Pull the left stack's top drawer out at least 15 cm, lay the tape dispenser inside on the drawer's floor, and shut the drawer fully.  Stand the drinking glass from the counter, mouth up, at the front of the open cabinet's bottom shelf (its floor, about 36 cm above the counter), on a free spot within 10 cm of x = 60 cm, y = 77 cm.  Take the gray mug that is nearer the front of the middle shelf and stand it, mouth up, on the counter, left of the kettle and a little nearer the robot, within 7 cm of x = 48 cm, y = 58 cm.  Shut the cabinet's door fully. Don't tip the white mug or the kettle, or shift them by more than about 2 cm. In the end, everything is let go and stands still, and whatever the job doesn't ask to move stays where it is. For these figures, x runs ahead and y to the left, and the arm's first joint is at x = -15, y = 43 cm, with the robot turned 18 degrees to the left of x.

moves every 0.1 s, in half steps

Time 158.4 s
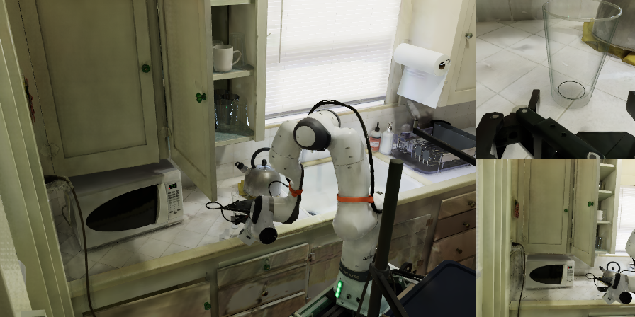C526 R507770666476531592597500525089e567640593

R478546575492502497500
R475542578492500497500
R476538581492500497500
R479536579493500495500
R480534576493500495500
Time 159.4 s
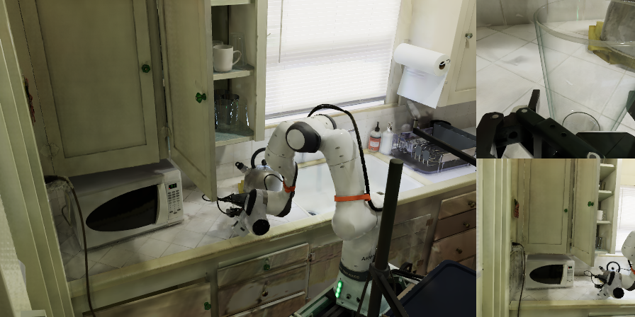C526 R502774685476532592597502524089e564647602

R498522512494498494500
R498520512494500494460
R498520512496500494460
R500518511496500494460
R499514508498500495460
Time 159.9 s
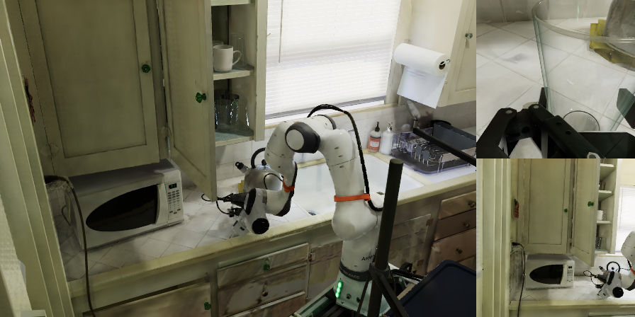C526 R502775686476533591597501525074e564647603

R501514503497500497460
R503514499497500497460
R503514497498500499460
R504514495
R504514495
R504514495
R504514495
R507498487
R510482478
R511466470
R514450460
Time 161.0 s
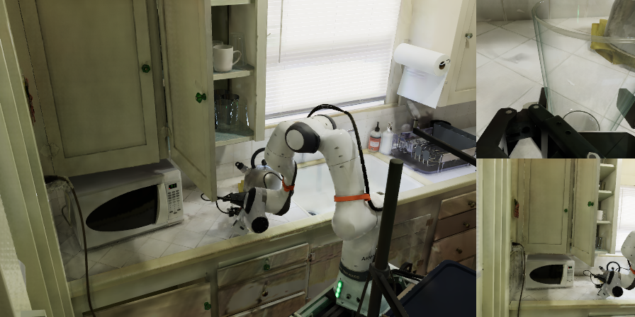C526 R501775686476534591597500525074e564647602

R513450462
R513450469
R510450478
R505452485
R504454489506502502490
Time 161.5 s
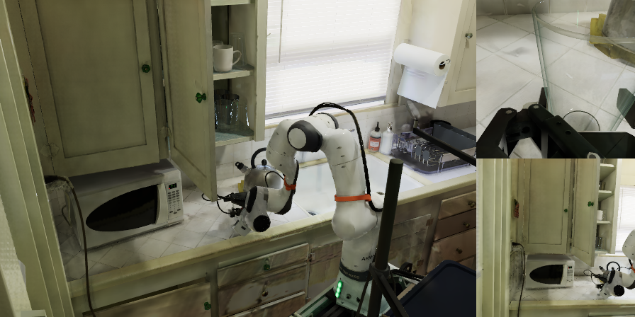C526 R502775683476537590597500526074e566645601

R504454489506502502490
R501456490506502502490
R500462494506502502490
R501472496
R502486501
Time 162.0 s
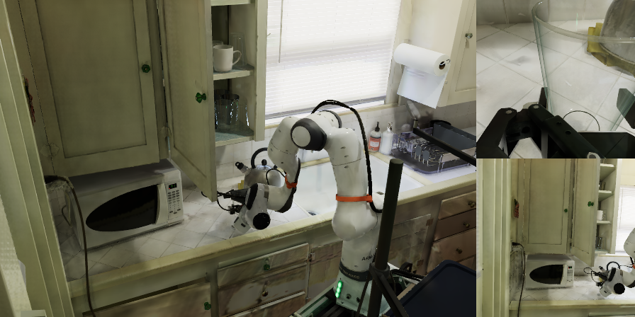C526 R503769681477535591597500525074e568642597

R503498503
R501504504
R498508506
R496508505
R496508505
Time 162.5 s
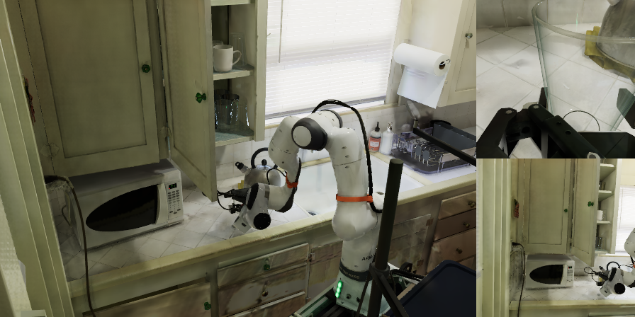C526 R503768681477534591597500524074e568641597

R497510503
R495508502
R495508502
R494504504
R494502504
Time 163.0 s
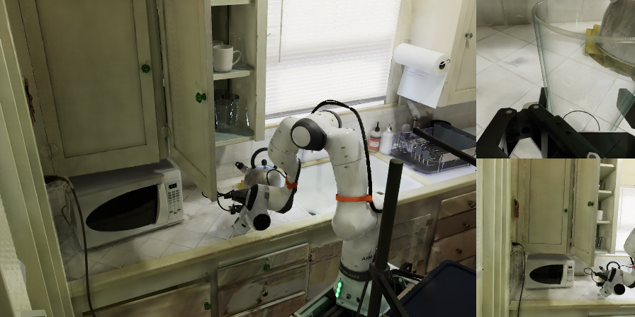C526 R503769682477534591597499524074e568642597

R495500502
hold
hold
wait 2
R483456494500498500490
R466414488500496500490
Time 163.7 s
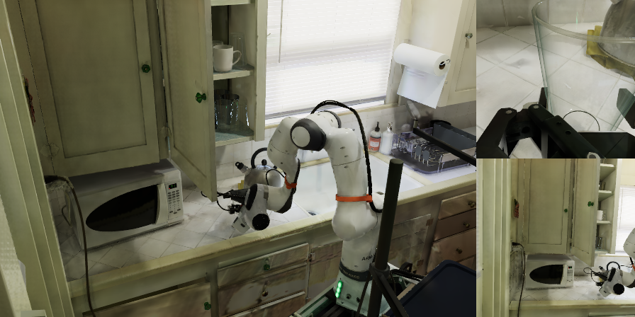C526 R502769682477534591597500524074e567642598

R450372480500494500490
R443344474498492499490
R447330471498488499490
R451330470498486499490
R459334471498484499490
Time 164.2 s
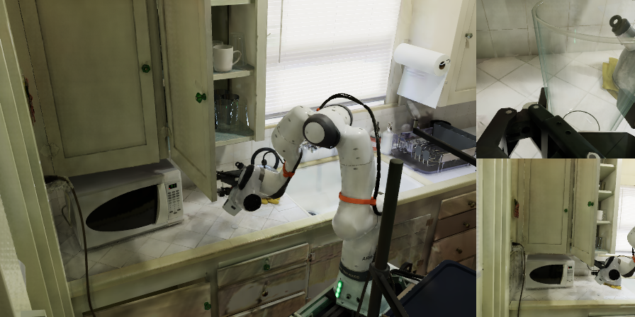C526 R490742679473533590596500529074e576633586

R464340470497484497490
R464342470497482497490
R463342472497480497490
R462342474498480499490
R466342477498480499490
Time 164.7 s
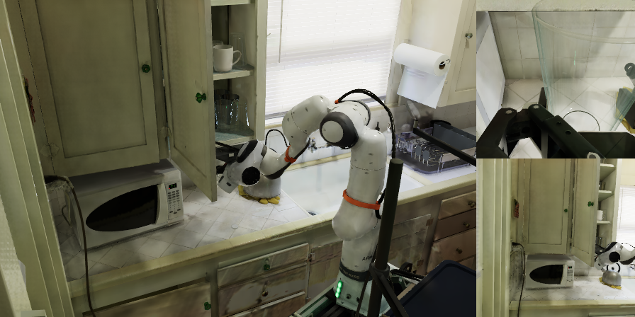C526 R480714674464534587592501538074e587626575

R467344480499480497490
R466344482499480497490
R464348487499480497490
R461354491499480497490
R456378512501482498490
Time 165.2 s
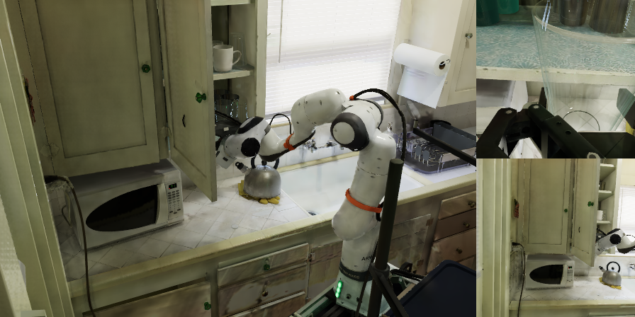C526 R472687671456534583588500547074e593624569

R450402533500482500490
R445442559498486499490
R441474579498490499490
R439498584497492497490
R435512589496492499490
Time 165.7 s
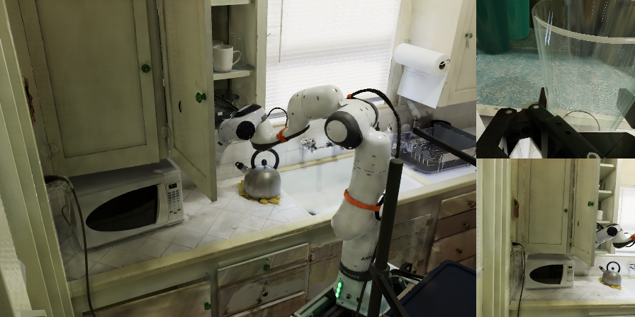C526 R465676680452533581586500551074e589626574

R432516591496492499490
R431514594498492499490
R444510576500494500490
R448510571499494502490
R452510564499494502490
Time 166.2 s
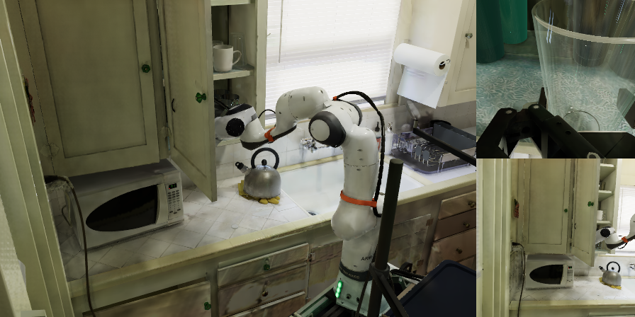C526 R456680693452534581586500551074e580631586

R458506559499492502490
R462506554500492500490
R470504543500494500490
R477508534500494500490
R481510525500494500490
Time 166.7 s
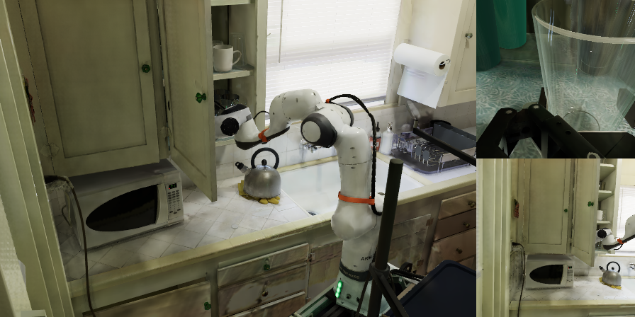C526 R451682700452534581586500551074e575635592

R485512520500494500490
R487512519500494500490
R490508516500494500490
R492510512500494500490
R495516509500494500490
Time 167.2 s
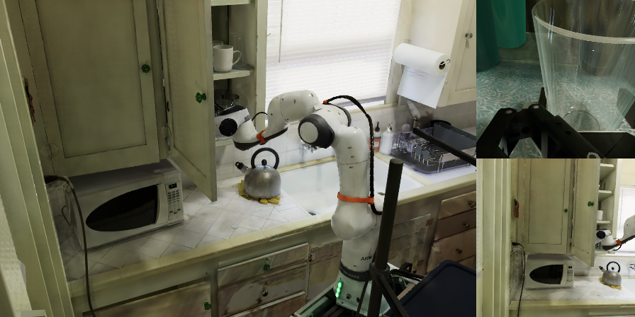C526 R450684701452535581586500551074e574637594

R495520507500494500490
R495520507500494500490
R495520507500494500490
R497520508498494499490
R498520506497494501490
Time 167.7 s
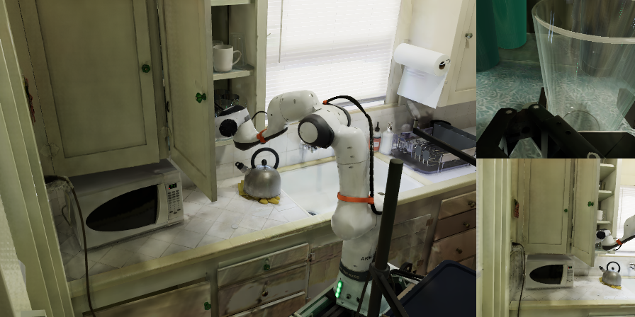C526 R449684702452534581586499551074e574637594

R498520506497494501516
R498520506497494501516
R498520506498496499516
R498516506498498499509
R497504503
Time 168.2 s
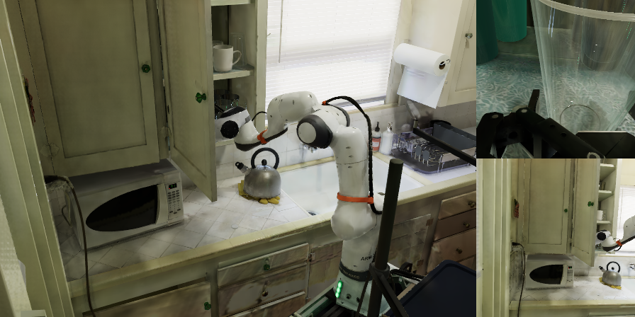C526 R449687702450535579585500553089e573638595

R498492499
R501488498
R501490498
R503494497
R503498497
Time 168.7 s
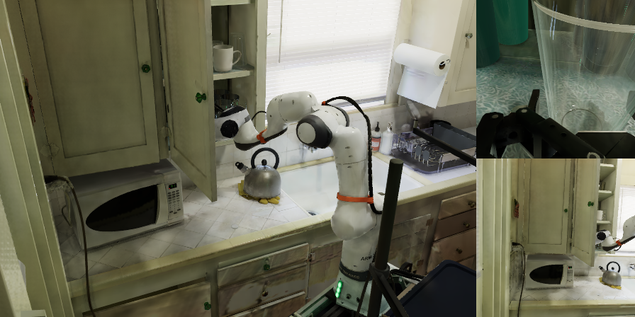C526 R449686703450534579585500553089e573638596

R503500497
R503500497
R503500497
R503500497
R503500497
R503500497
R503500497
R503500497
R503500497
R503502497
R503502497
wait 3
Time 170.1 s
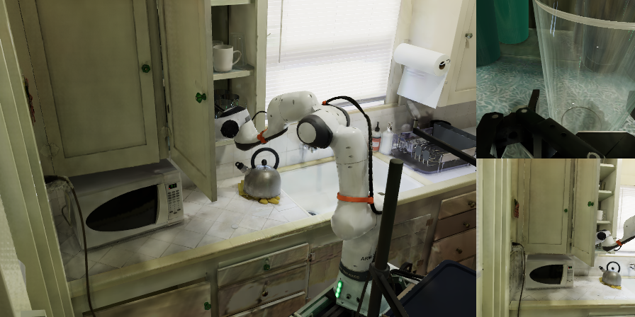C526 R449686702450535579584500553089e573637595

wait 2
R516498478
R531498454
R546492429
R557486416
R552486429
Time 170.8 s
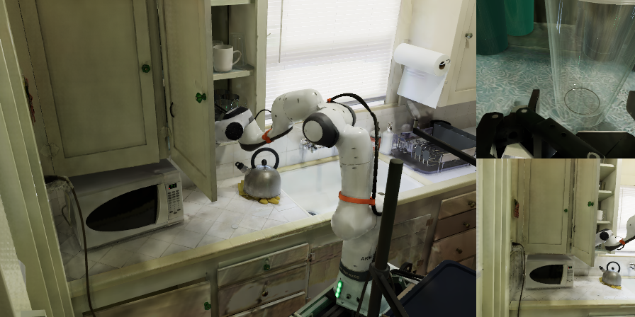C526 R452686695449535578584500555089e577634590

R556480431
R557478429
R559474423
R549478439
R548458436501502503500
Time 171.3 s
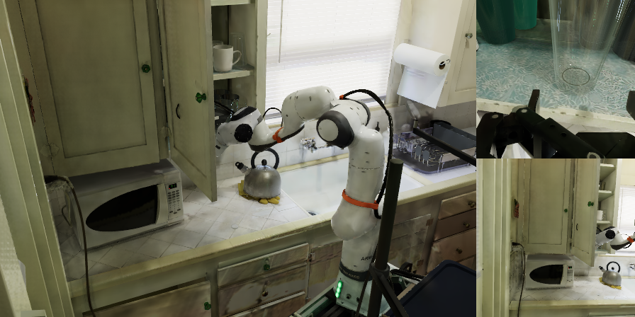C526 R461682681449535578584499555089e586627578

R548438434
R535404442499498502500
R524376451500494500500
R511354463500490500500
R500344477500488500500
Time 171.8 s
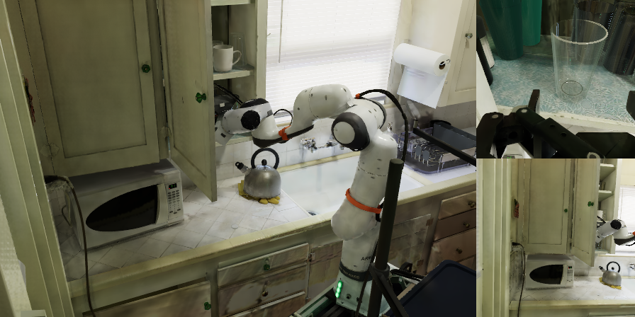C526 R466664672448535578583500555089e595624567

R495342485500486500500
R488340492502484501500
R480336495502484501500
R475336498502484501500
R475336500503486499500
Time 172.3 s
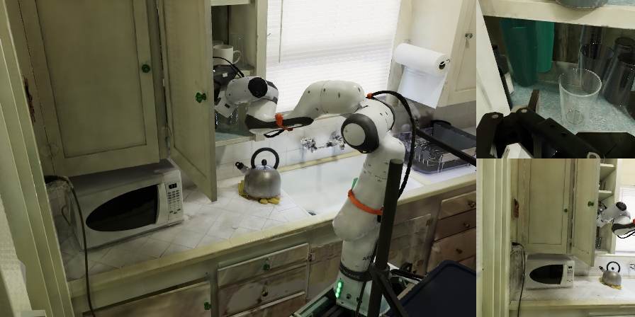C526 R467635668442534574579501561089e601623563

R474336501503486499500
R473336499503488499500
R472336501501488498500
R473382505501490498500
R471430511501492498500
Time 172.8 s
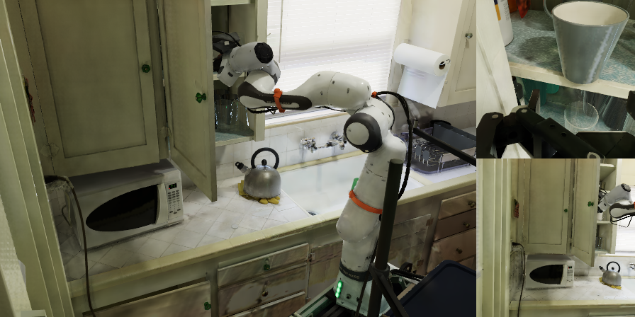C526 R467607665438534570575501566089e601623564

R468472518
R469494521
R472498520
R475492517
R481488512
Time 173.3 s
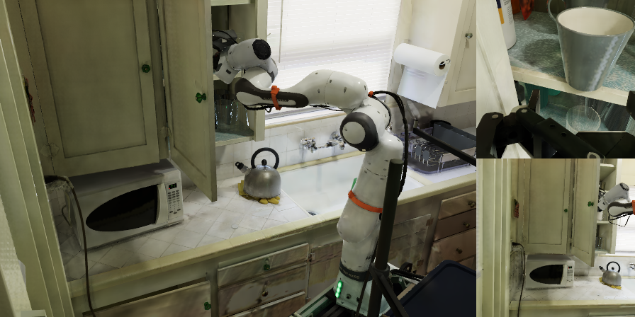C526 R464607667437535569574500567089e599624566

R488486509
R497488503
R502492501
R505496498
R505500498
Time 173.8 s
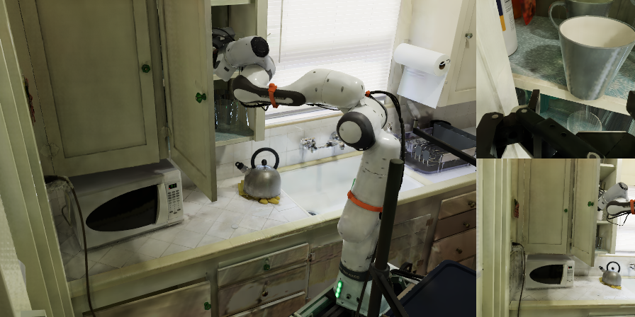C526 R462605668436534569574500568089e597624568

R503504497
R503504497
R503504497
R500526517494508494500
R499548538489516490500
R490556554487518489500
R478550562488520492500
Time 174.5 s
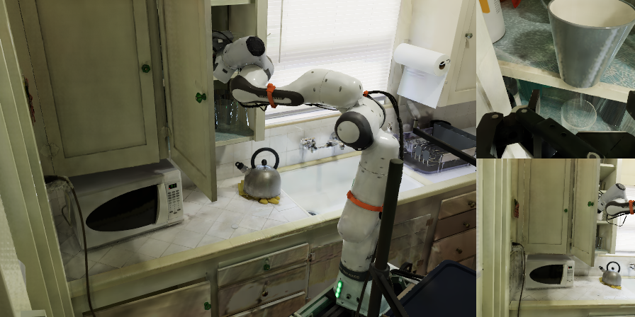C526 R463612671442542570577500564089e595624569

R468532567493516495500
R460516571498512499500
R458502572501508503500
R458496572503506503500
R459496568502504505500
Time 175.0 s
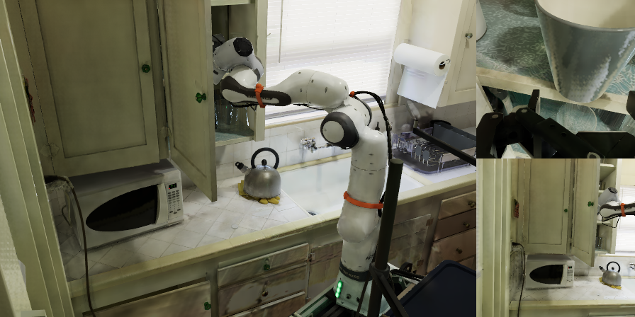C526 R458617680447545571580499560089e587626575

R461494563
R466494554
R471490547
R480490533
R488490523
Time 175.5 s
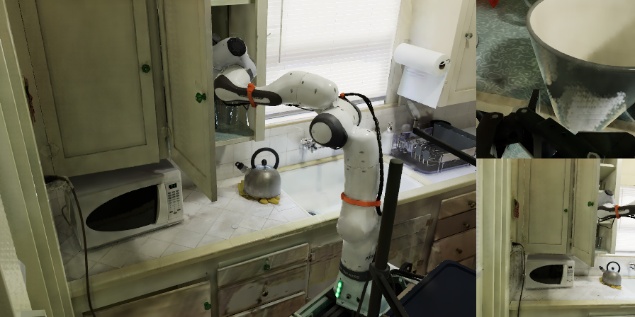C526 R452617688447544572580500560089e580630580

R494492517
R497492514
R498494512500502500460
R499496510500502500460
R498498506500500500460
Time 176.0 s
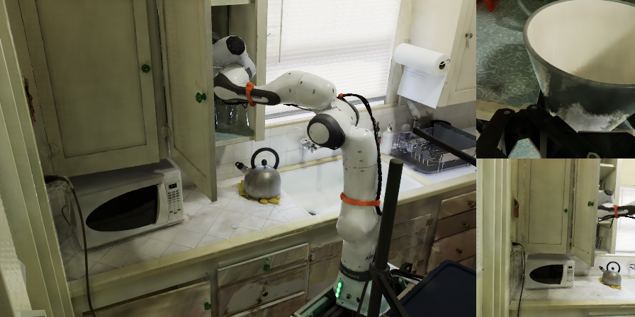C526 R452616689447544572581500559076e578630582

R497500503500500500460
R497500501500500500460
R498500499500500500460
hold
hold
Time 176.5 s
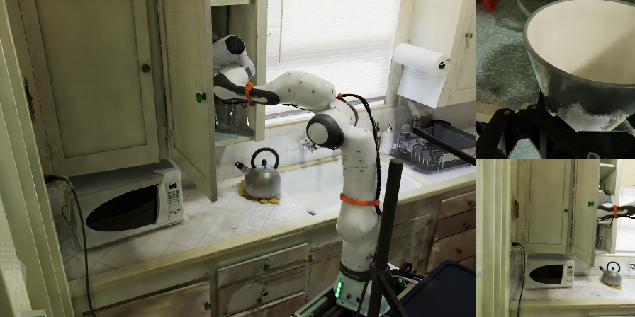C526 R451616690447544572581500559076e578631582

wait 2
R510490489
R518482479
R523480476
R526476473
R530476475
R534478476
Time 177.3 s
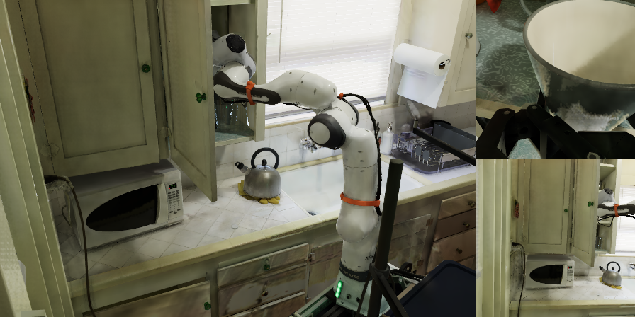C526 R452615688447545572581500559076e578630581

R535482474
R533486478
R528488480
R525490483
R524492487
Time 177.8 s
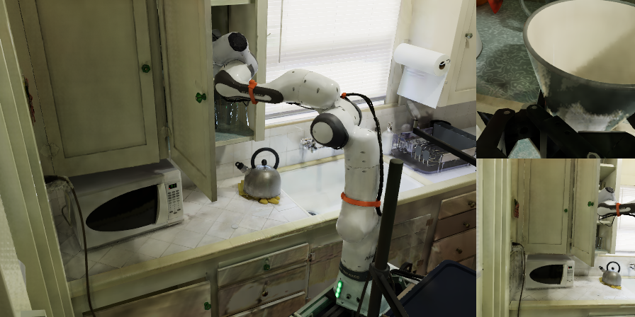C526 R454613686447545572581500559076e580629580

R521492488
R521492488
R520492490
R515492493
R510496497
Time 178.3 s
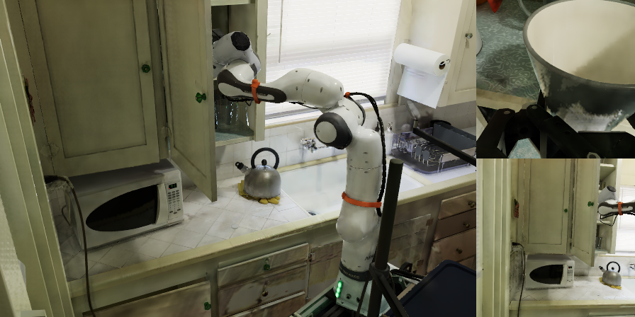C526 R456612684447545572581500559076e583628578

hold
R496500505
R494500506
R494498506
R492496506
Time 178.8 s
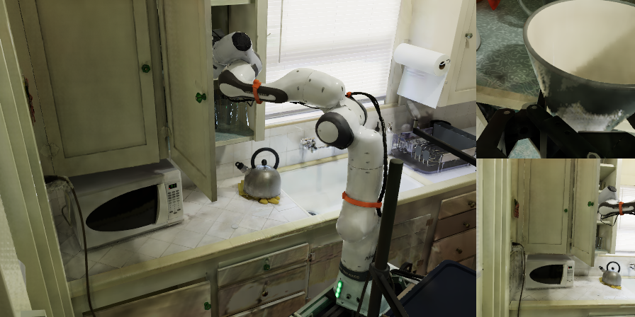C526 R457613684447545572581500559076e584628578

R492496506
R494496504
R494498504
R494498504
R496498505
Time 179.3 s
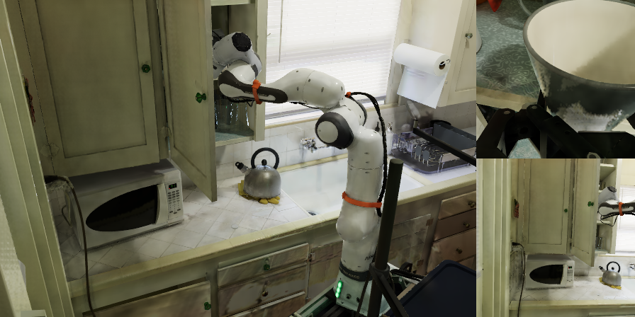C526 R457612684447544572581500559076e583628578

R497498503
R497496503
R499494502
R499494502
hold
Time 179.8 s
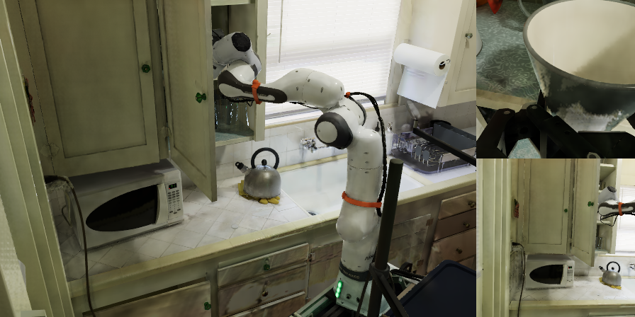C526 R456612685447544572581500559076e583628578

hold
hold
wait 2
R519500475
R537498449
R541498442
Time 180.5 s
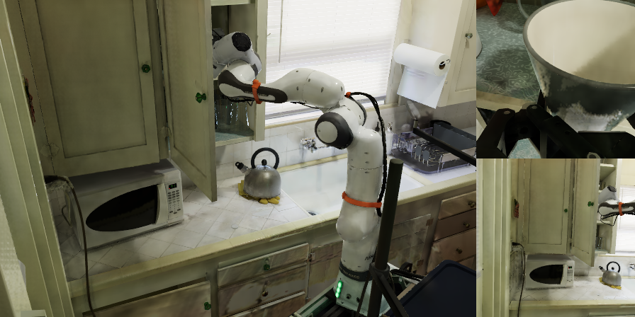C526 R457611684447543573581500559076e584628577

R557502422
R566510409
R576516399
R563520416
R569540425497504497490
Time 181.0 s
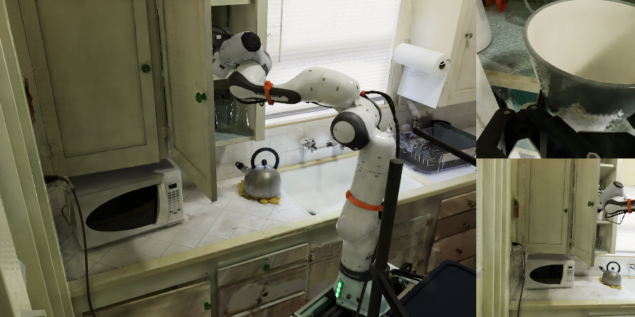C526 R465609673447543573581500559076e594624569

R576560435497508497490
R570566444497510497490
R571580461498514499490
R569588478498518499490
R569598490500520500490
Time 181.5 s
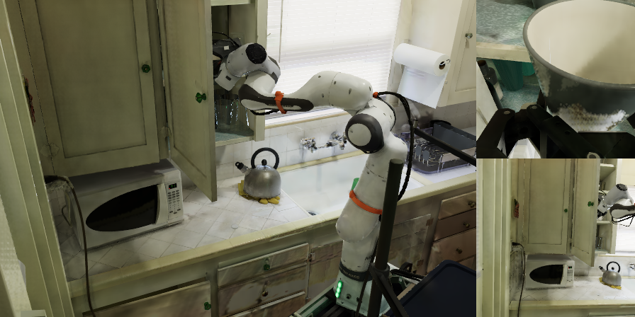C526 R475619668454544577586500551076e603623562

R556580492500514500490
R555580494500514500490
R556580496500516500490
R560584498500520500490
R553572495502516501490
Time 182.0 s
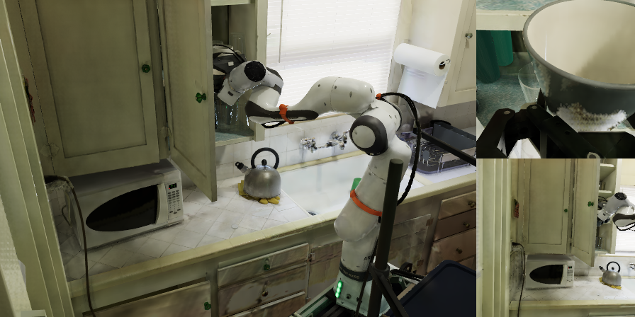C526 R482633671464544582591500541076e605623559

R555574494502516501490
R557576495502518501490
R562584498502520501490
R554570496500516500490
R554574496500516500490
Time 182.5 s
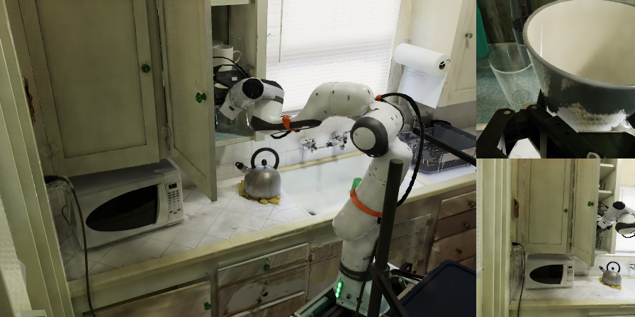C526 R489647674473544585595500531076e606623557

R556576496500516500490
R558584497503518499490
R551570493503514499490
R549574494503512499490
R547576493503512499490
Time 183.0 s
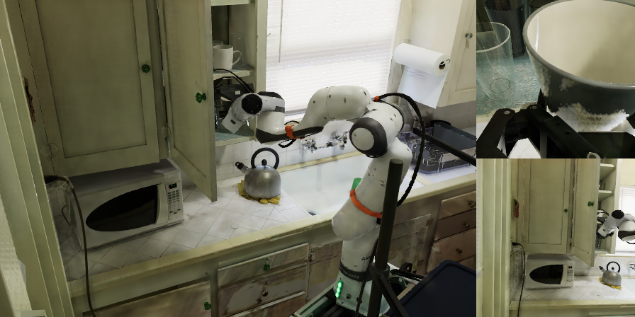C526 R495661676480544587597500522076e605623556

R548584496503512499490
R541570493501510498490
R534574495500508500490
R529580497
R526590499
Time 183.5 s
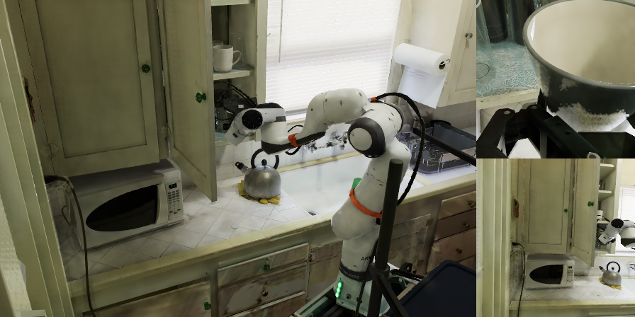C526 R499674678485544588599500517076e604623556

R522578497
R520582497
R516582497
R516590497
R515578495
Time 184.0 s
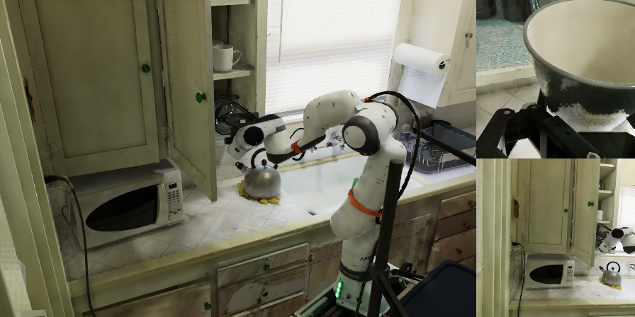C526 R501690679485544589599500516076e601623560

R515580495
R514582496
R516590497
R515576495
R516580497
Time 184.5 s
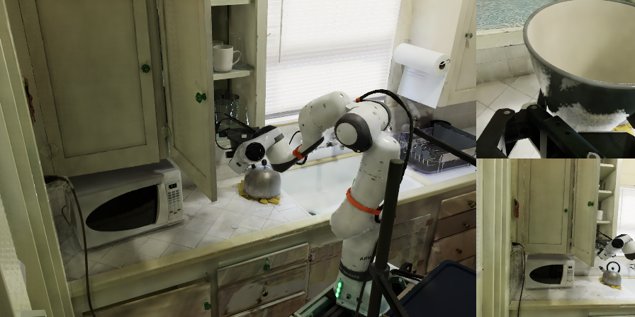C526 R503706680485544588599501517076e596624565

R516580497
R516588497
R516572497
R517574500
R516574502505504498490
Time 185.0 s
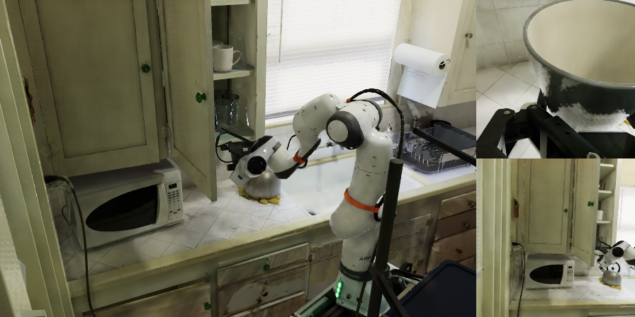C526 R503720681484546587598501518076e592625572

R518582504505504498490
R516568502
R513572505
R512572508504500499490
R508578513
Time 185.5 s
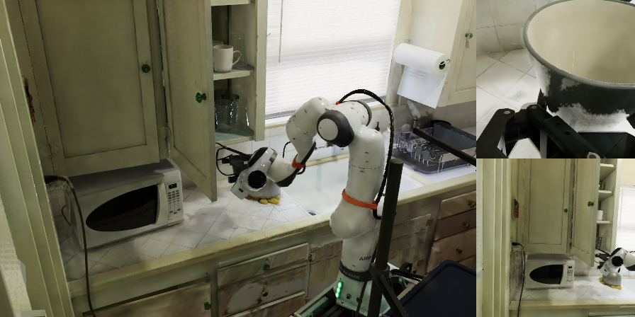C526 R505737683485546588599501517076e586628581

R506564513
R503568516
R500570519504498499490
R501578522
R502564518
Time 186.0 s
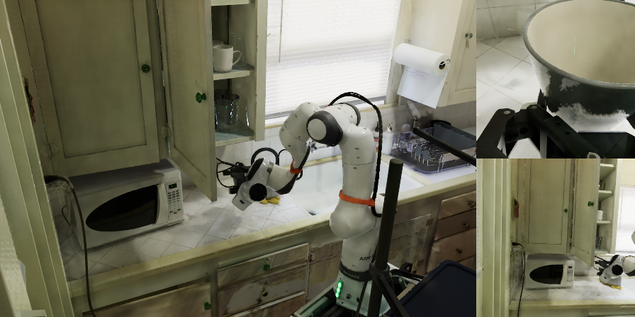C526 R505752686484545588598500518076e579633591

R502568520504498499490
R501570522
R500578523504496499490
R502566520
R502566520
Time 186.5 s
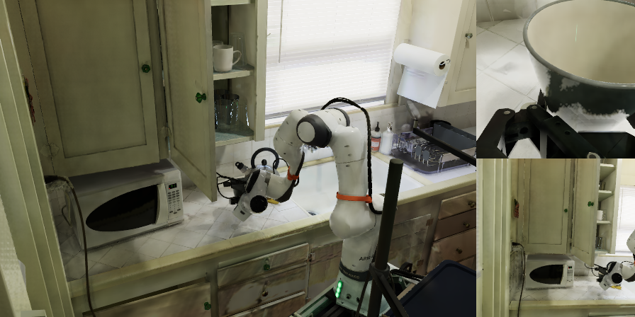C526 R505765689482545587598500520076e574640600

R502560518
R502552518
R504546514504498501490
R502536511
R504524508
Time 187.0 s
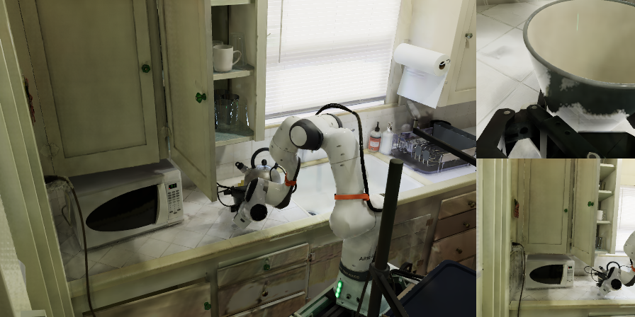C526 R504778692481546587598501521076e569648607

R504516506
R504510501
R504506499
R505502498
R508502496
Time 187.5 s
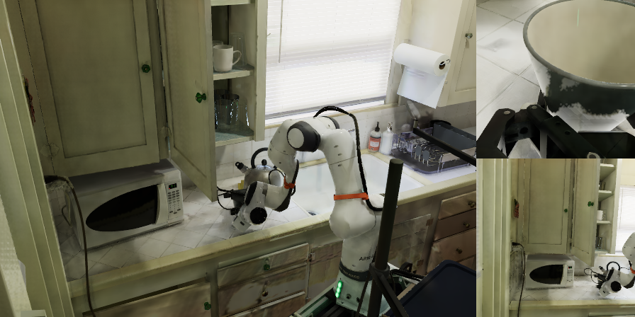C526 R504782693481546587598501521076e568651610

R508502496
R508504496
R506504494
R507504492
R507504492
